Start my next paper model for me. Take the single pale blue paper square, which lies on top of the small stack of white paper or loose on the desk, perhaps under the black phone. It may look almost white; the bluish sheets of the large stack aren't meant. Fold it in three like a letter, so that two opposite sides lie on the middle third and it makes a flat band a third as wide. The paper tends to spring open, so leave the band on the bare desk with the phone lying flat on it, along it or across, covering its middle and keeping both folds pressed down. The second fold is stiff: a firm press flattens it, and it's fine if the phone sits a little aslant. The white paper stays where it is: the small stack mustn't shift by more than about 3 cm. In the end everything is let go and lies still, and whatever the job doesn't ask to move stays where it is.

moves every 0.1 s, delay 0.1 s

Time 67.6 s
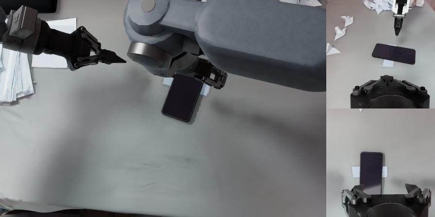C572 R472690305500600500595500469091e556605274 L433696319571570493489501401000e329616256

hold
hold
hold
hold
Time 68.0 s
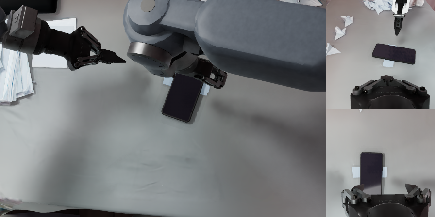C572 R472690305500600501595500469091e556605274 L433696319571570493489501401000e329616256

hold
hold
hold
hold
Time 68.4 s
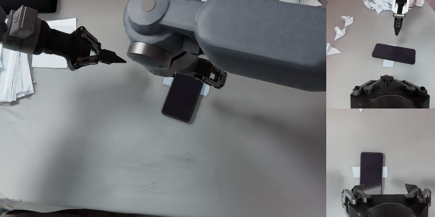C572 R472690305500600501595500469091e556605274 L433696319571570493489501401000e329616256

hold
hold
hold
hold
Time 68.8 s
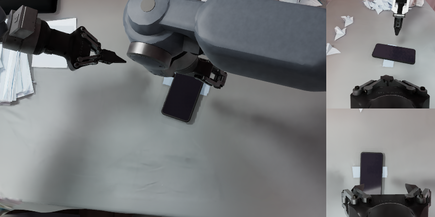C572 R472690305500600501595500469091e556605274 L433696319571570493489501401000e329616256

done
